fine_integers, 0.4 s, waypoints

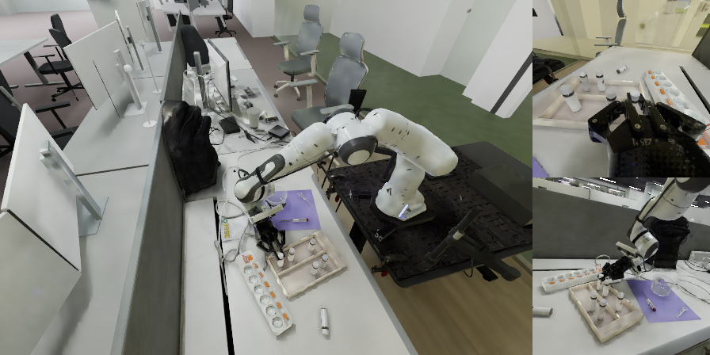R 581 109 72, -25 90 -35, 96 27 0, 22. Camera 746 550 931, -18 -71 -68, -97 25 -1
58097,10881,7177,-12310,-16110,-8500,2210

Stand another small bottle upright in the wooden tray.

58261,10755,7224,-12334,-16123,-8448,0
